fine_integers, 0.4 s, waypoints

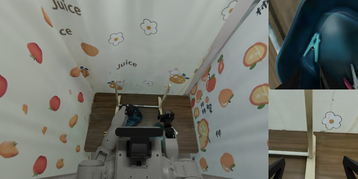R 450 -234 159, 94 2 -34, 3 -100 1, 89. L 484 45 56, 23 -27 -93, -86 39 -33, 29. Camera 45 13 1304, 47 2 -88, 2 -100 -1
45042,-23359,15904,-25659,-442,-17954,8893,48416,4517,5559,-16076,25723,-5501,2910

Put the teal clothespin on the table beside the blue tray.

45042,-23359,15904,-25659,-442,-17954,8875,48456,3955,2029,-16504,26185,-4441,1951
